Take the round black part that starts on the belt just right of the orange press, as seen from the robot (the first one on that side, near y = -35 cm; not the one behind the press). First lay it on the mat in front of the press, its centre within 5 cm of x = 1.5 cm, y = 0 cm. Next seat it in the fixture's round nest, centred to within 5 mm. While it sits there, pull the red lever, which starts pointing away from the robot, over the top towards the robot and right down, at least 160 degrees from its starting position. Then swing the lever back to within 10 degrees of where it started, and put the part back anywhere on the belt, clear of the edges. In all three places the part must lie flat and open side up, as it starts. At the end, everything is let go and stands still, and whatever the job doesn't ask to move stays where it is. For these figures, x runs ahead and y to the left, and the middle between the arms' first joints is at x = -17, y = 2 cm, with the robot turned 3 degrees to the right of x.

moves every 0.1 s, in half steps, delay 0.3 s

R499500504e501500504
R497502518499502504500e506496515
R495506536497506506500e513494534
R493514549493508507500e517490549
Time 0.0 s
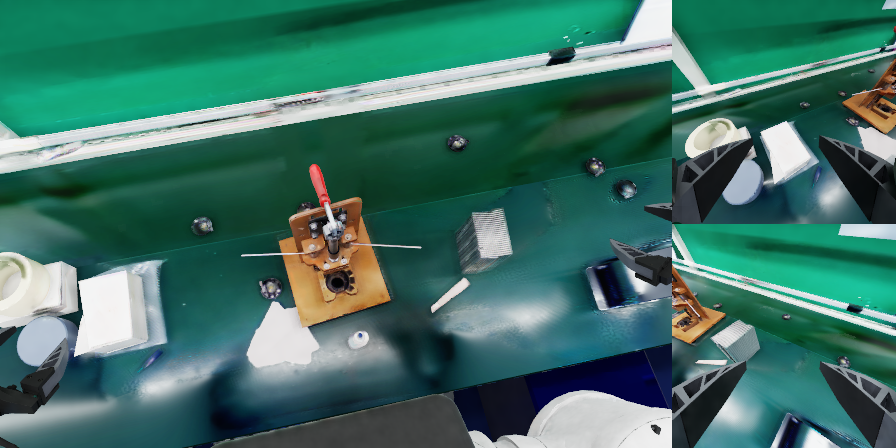C569 R618669316450560562577499564090e620600211 L390667270517559579598501478090e442649175

R488520565491510509500e520488568
R487528577489512508500e520486582
R482536582486512510500e516486595
R479544588483514508500e510488607
R476556592479518503500e501488615
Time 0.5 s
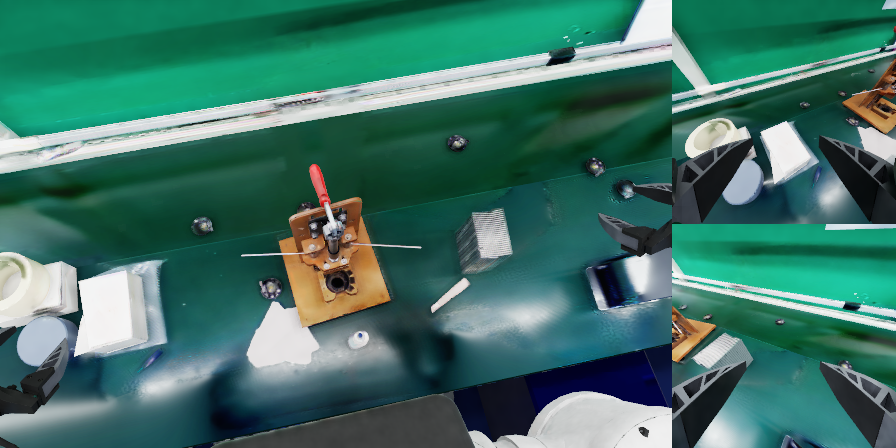C569 R616672331451559564583508556090e623598224 L390667270517559579598501478090e442649175

R468562592478518501500e490490624
R463570586474516498500e477492628
R459574583473516494500e464498630
R453574582475518490500e451502628
R450570576478516487500e439502622
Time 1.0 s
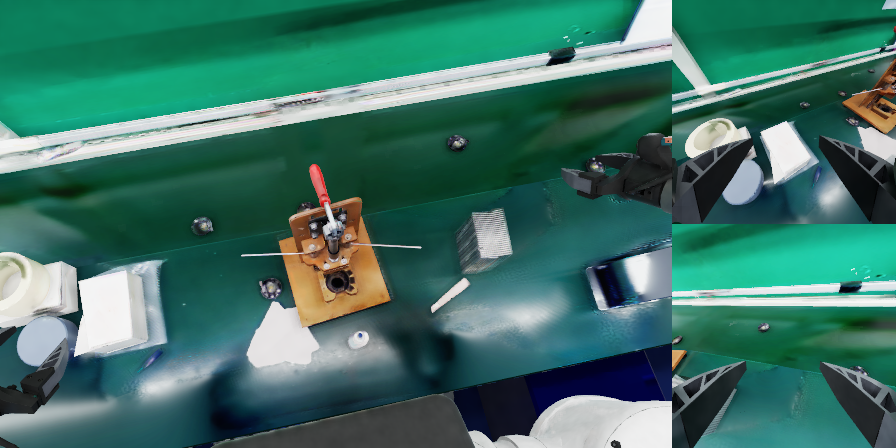C569 R610686354459569560590521538090e621595253 L390667270517559579598501478090e442649175

R442568566478512485500e428508615
R437564557478510483500e418512605
R430556552481510481500e414514592
R426548546485508482500e409516580
R422542537486506484500e409516565
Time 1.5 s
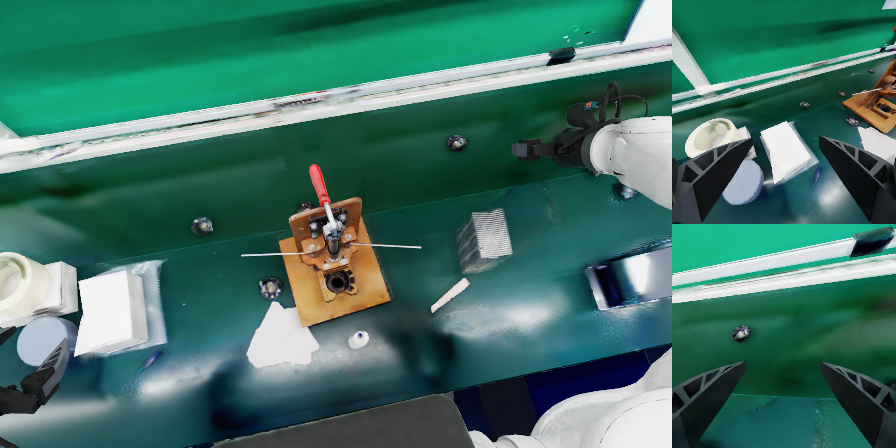C569 R596704373476584549597517518090e606596282 L390667270517559579598501478090e442649175

R425534529488504484500e413518554
R423526525492502487500e421516541
R433520518494500487500e431514532
R444516512495500491500e442512522
R456510508497500493500e457510514
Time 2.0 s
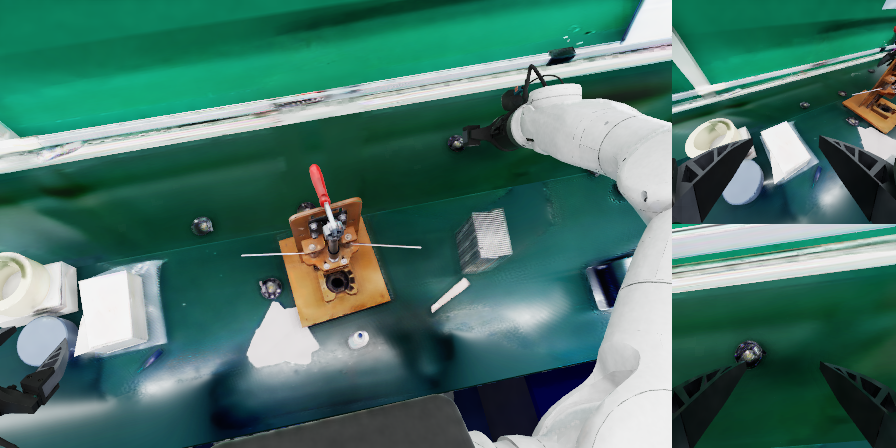C569 R577714383492591540599505509090e586600299 L390667270517559579598501478090e442649175

R477506505e474506508
R490504501e490504502
hold
hold
hold
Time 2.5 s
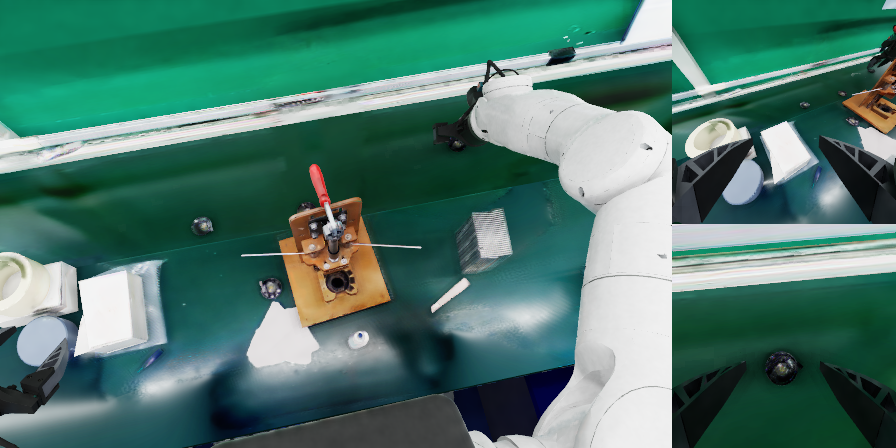C569 R568716384496593538600500509090e575602303 L390667270517559579598501478090e442649175

hold
R502504500498500500482
R502508500498500500482
R498508502500500500490
R496508501
R496506501
R498506502502500500493
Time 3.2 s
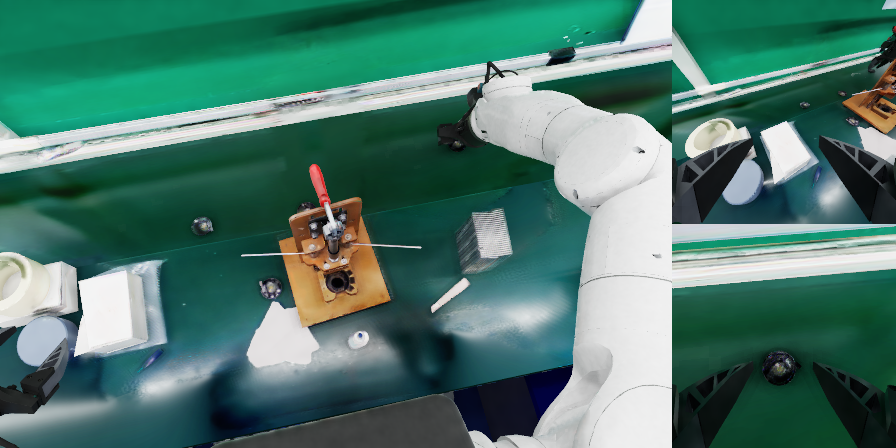C569 R569717384497593537600500509072e574603303 L390667270517559579598501478090e442649175

R498506502502500500493
R498508500
R498508502
R496506501
R496504501
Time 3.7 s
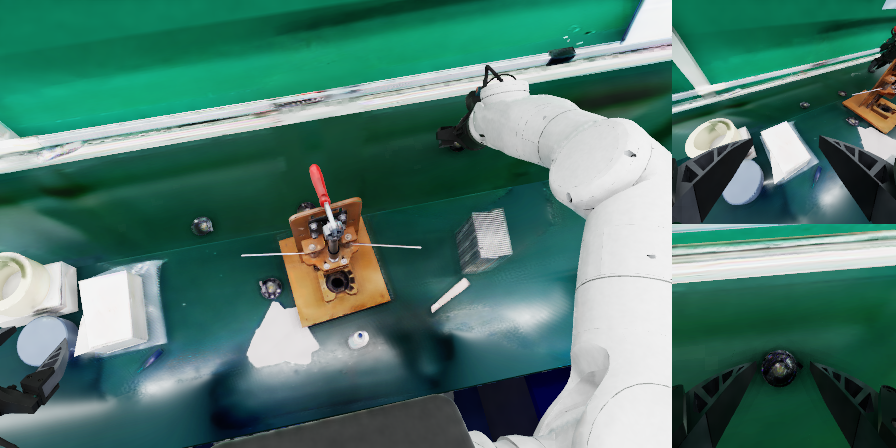C569 R569719384497593537600499509065e574605303 L390667270517559579598501478090e442649175

R498504502
R498506502
R500500500
R500500500
hold
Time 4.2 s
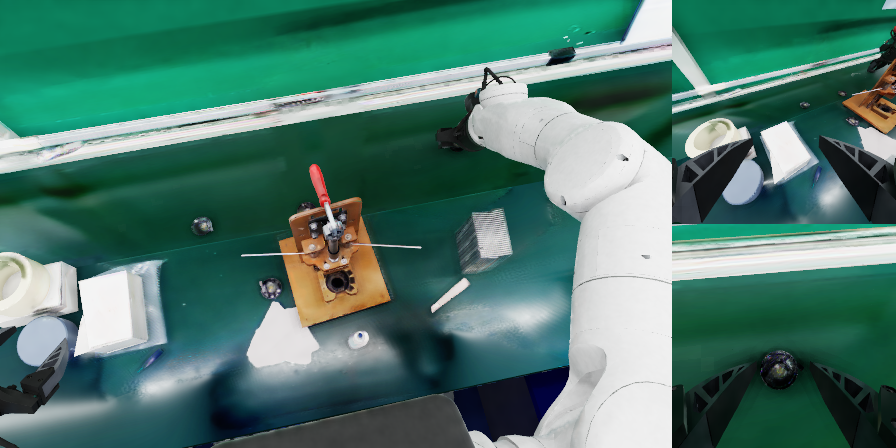C569 R569720385497592538600499508065e573606303 L390667270517559579598501478090e442649175

hold
R498498500
R498494500
R500494500500500500467
R502496502500500500467
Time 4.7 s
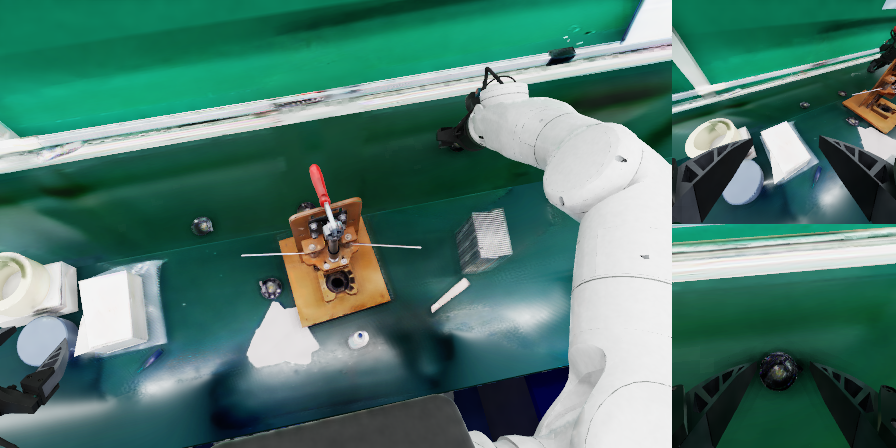C569 R569720385497593538600500508065e573606303 L390667270517559579598501478090e442649175

R502498500500500500481
R502498502502500498490
R502498502502500498490
R502498502500500500490
R497458479500496500490
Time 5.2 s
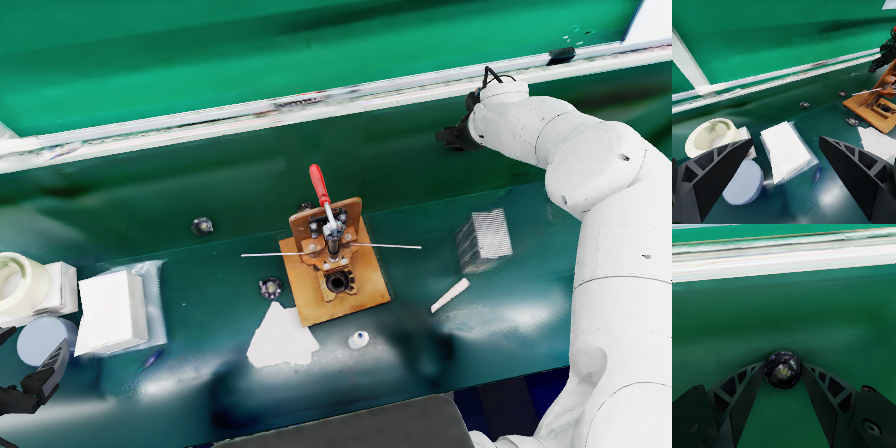C569 R568720384497593538600500509042e575604303 L390667270517559579598501478090e442649175

R492420456500490500490
R482414433500480502490
R478430414498472502490
R478438404496472501490
R479434408498472500490
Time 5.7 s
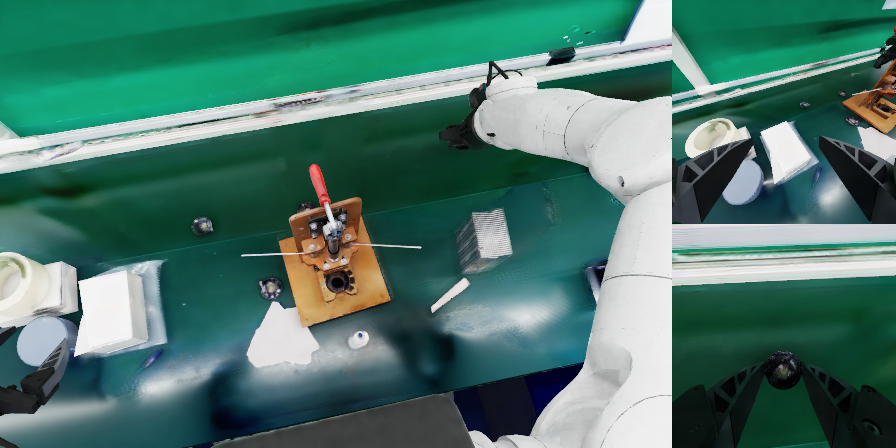C569 R567707377495592538599499517042e583591300 L390667270517559579598501478090e442649175

R479434408498470500490
R480434406498470502490
R480434406498472502490
R477434408498472502490
R475434409498470502490
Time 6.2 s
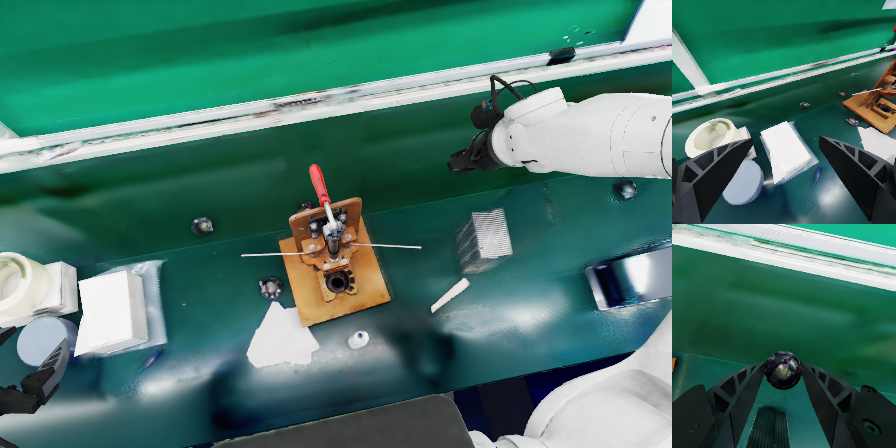C569 R563690353486593533590498544042e598571287 L390667270517559579598501478090e442649175

R477434408498470502490
R486462445500484502490
R494490485
hold
hold
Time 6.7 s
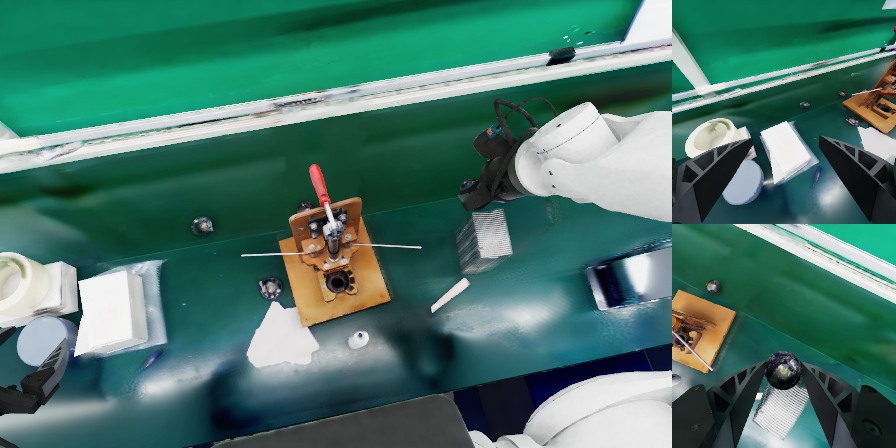C569 R558675332478594527577500564042e608561272 L390667270517559579598501478090e442649175

hold
R492498499501494496490e493496507
R475500490502480488490e476484523
R449506474504460476490e451474545
R420516456504442470490e426472566
R387526429502426470490e403480581
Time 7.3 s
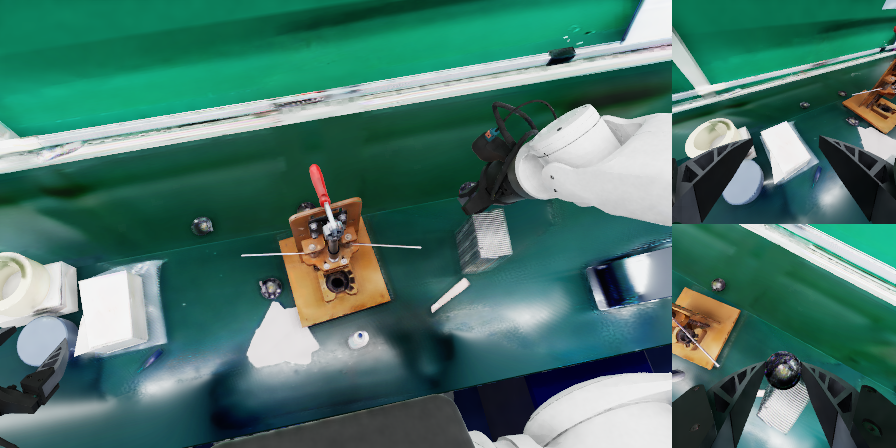C569 R556675332480594527573496568042e604560274 L390667270517559579598501478090e442649175

R362538397500412472490e386496588
R343546361497404481490e373516590
R339546329493406493490e369534580
R353536308490412501490e375546566
R379524308489422508490e390552548
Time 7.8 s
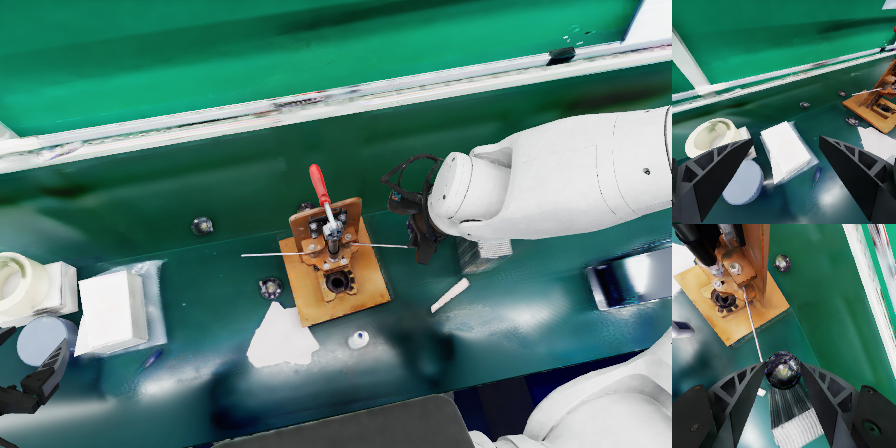C569 R527683312487597520510481598042e582558291 L390667270517559579598501478090e442649175

R411510337488440510490e414546532
R449502393491464507490e447530516
R480498457497486504490e479512505
R498500490
R501500496
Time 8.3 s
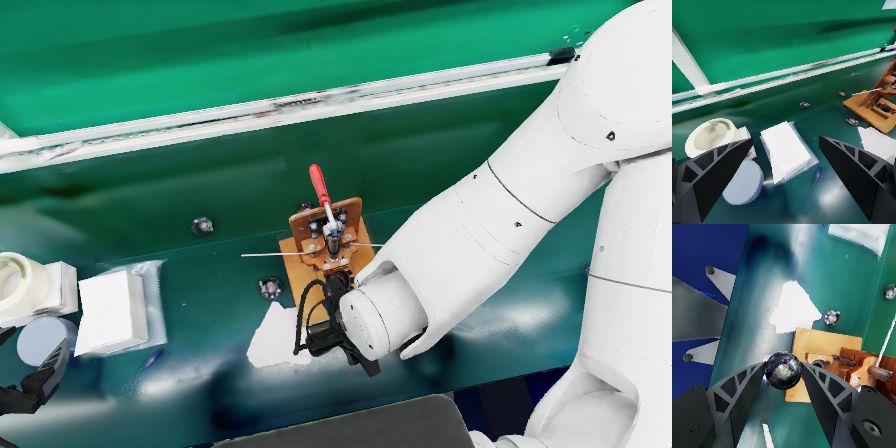C569 R499688272475597501453487587042e558566303 L390667270517559579598501478090e442649175

hold
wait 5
R500518500496506497490e487514504
R498562498494516489490e453550515
R493610493491528480490e416592518
R490632474491530476490e400616509
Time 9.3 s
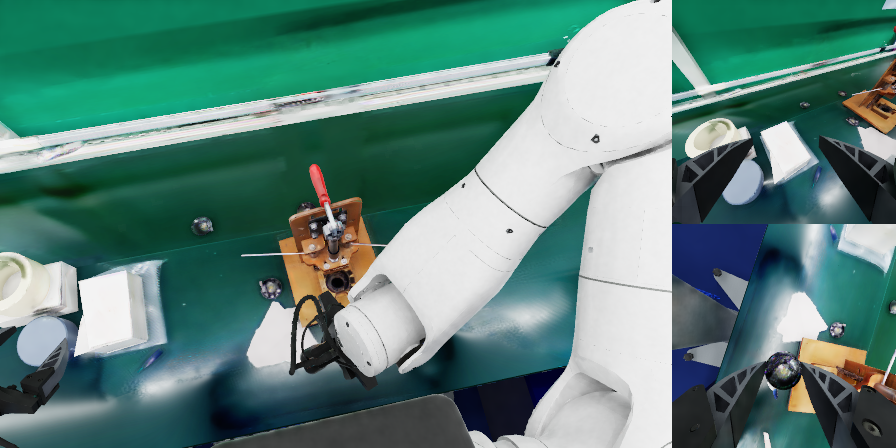C569 R499689270476597500453488588042e552572304 L390667270517559579598501478090e442649175

R487620464495526479490e408612496
R489580468496516487490e437576489
R494534487499506496490e475532494
R498508502
hold
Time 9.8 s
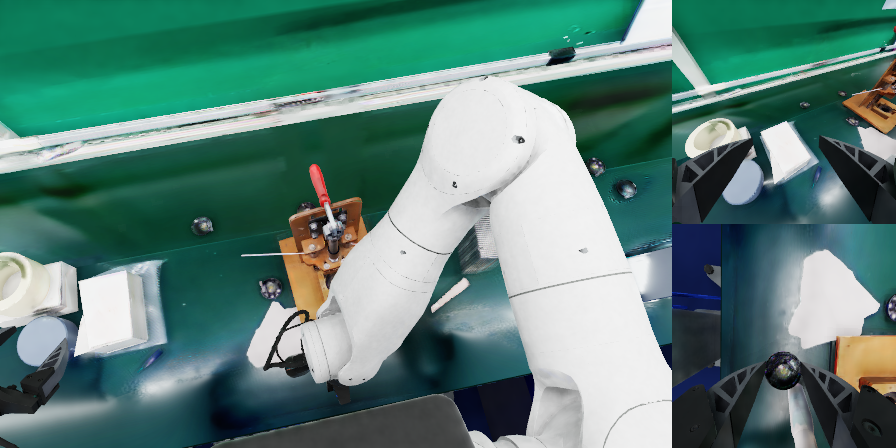C569 R497716263493600498474500596042e537590306 L390667270517559579598501478090e442649175

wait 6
R500504502
R500508500
R500510500
R500508500
R500506500
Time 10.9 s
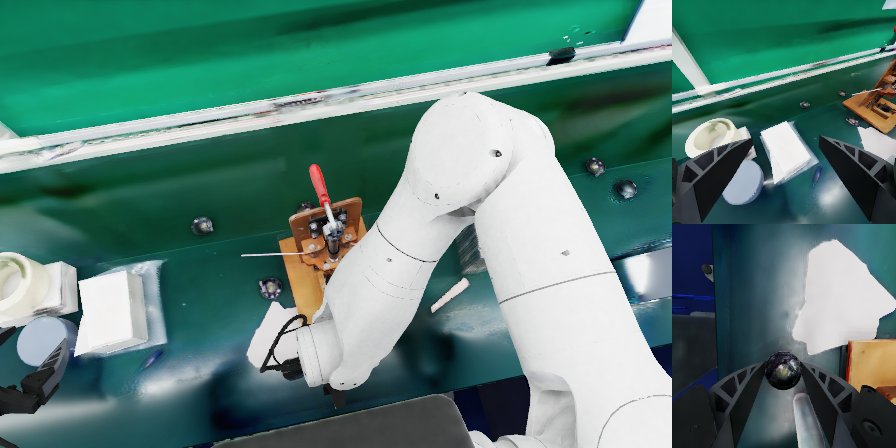C569 R497717264493600498475500597042e534594305 L390667270517559579598501478090e442649175

R500506498
R500506498
R500506500
R500506500
R500506500
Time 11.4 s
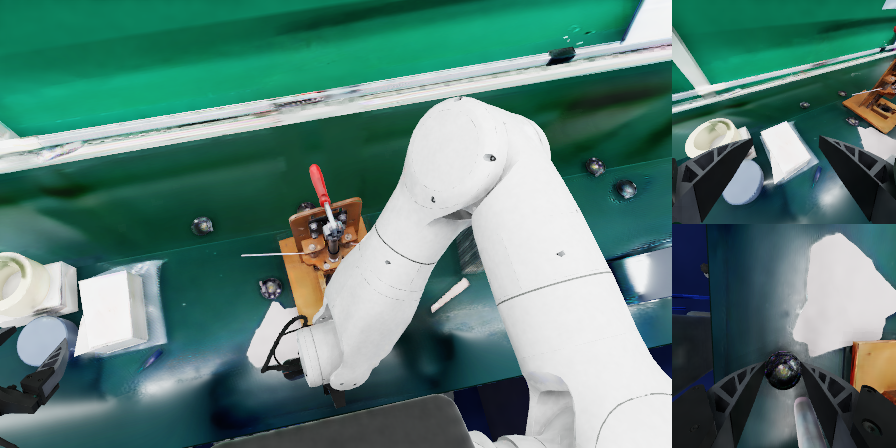C569 R497719264493600498475500597042e534595305 L390667270517559579598501478090e442649175

R498506498
R500500500
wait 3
R500500500500500500515
R500500500500500500515
R500500500500500500510
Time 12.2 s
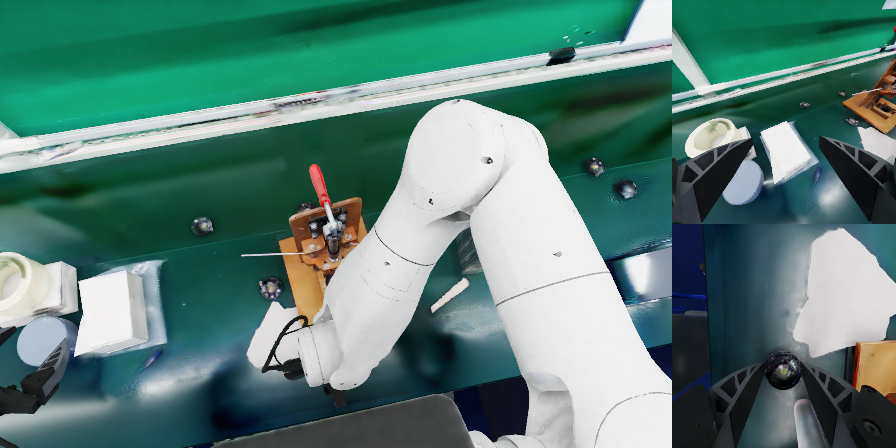C569 R497720264493600498475500597042e533596305 L390667270517559579598501478090e442649175

hold
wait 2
R500454500
R500406500
R496384501
R496384501
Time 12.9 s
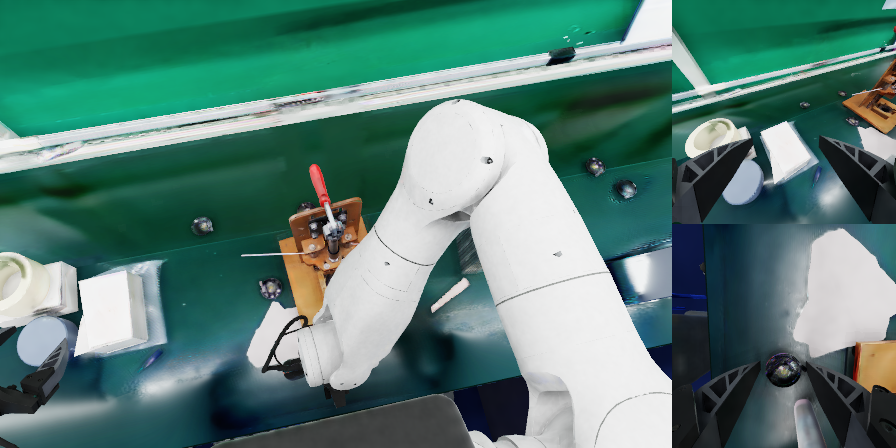C569 R497717264494600498475500597056e535592305 L390667270517559579598501478090e442649175

R496386501
R496386501
R496432501
R496478501
hold
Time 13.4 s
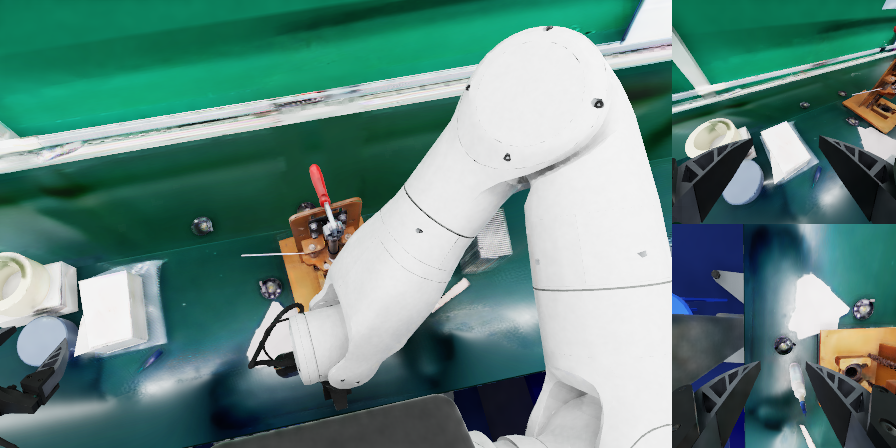C569 R497687264494600498475501597056e542573304 L390667270517559579598501478090e442649175

hold
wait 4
R507502505498504498500e508498499
R526504518493520495500e526490500
R550504534485540492500e555480496
R562502546477560493500e580472490
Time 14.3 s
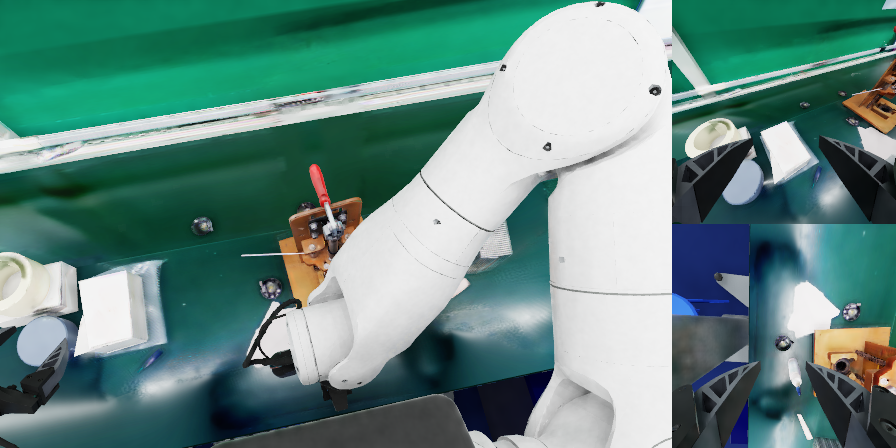C569 R497685264494600498475501597056e548567303 L390667270517559579598501478090e442649175

R561496550470576496500e600470482
R551486554467588505500e616472471
R530474559463598519500e628478458
R512462569463602531500e632488445
R498450585465602543500e629500434
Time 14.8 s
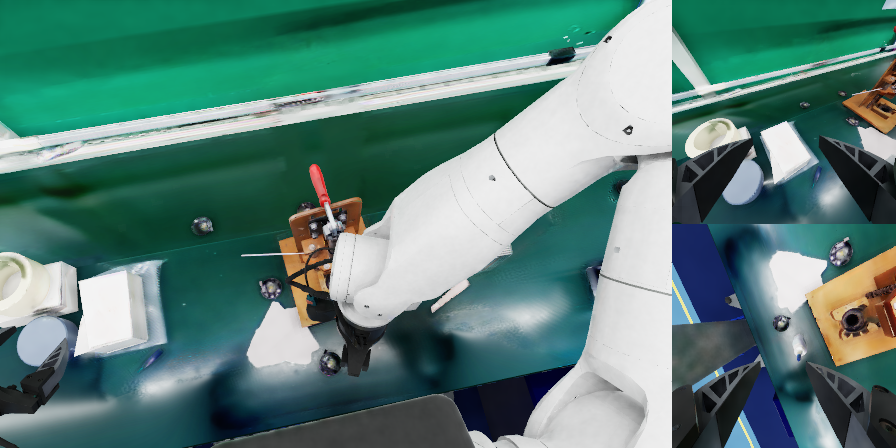C569 R511683272489597476531526591056e567562298 L390667270517559579598501478090e442649175

R491440600470600552500e622514429
R497436613478594555500e610528425
R510434613483584558500e596538427
R521440604488572553500e578542435
R529454589492560543500e559540446
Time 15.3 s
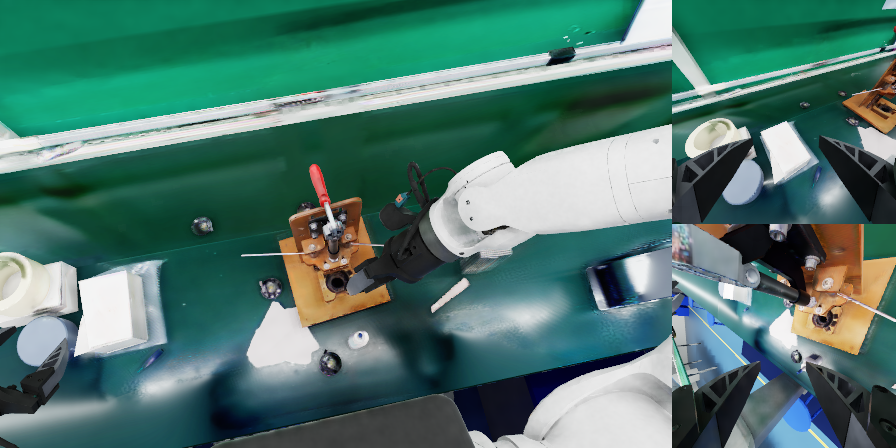C569 R509668294430570485566571525056e597562284 L390667270517559579598501478090e442649175

R528468567495544534500e540534461
R523484538497526520500e522522477
R512496516499510506500e509508491
R503500505
hold
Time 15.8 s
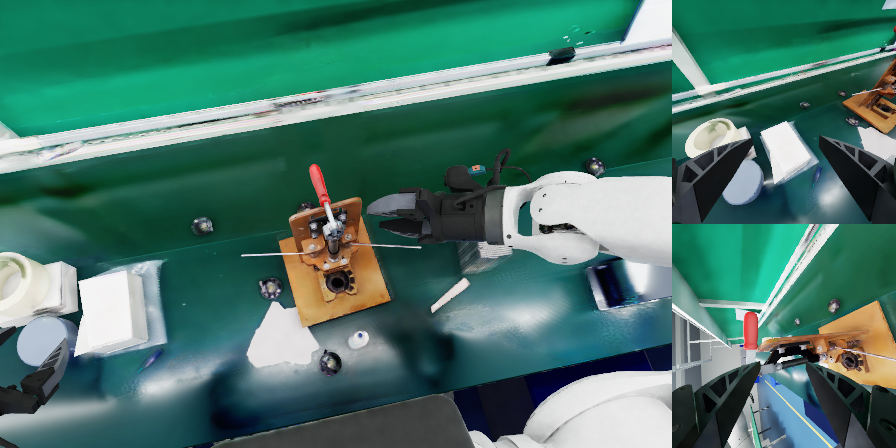C569 R514657314410540519539592493056e612570271 L390667270517559579598501478090e442649175

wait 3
L507500507500504498500e492498499
L531500525501516494500e473490494
L563504542500528486500e447478486
L592512546497540477500e426464483
L614526533490546470500e407450486
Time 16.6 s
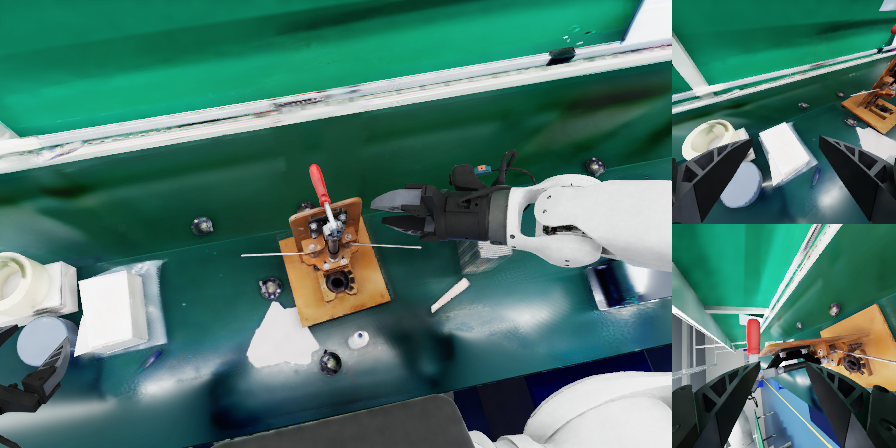C569 R514657314411540520539592493056e613571270 L393666273522558579596499474090e437647175

L627540513481548465500e398440491
L632554485471546461500e395430501
L622564457463540462500e400424509
L603568432455532465500e409424517
L581566419452522471500e422428523
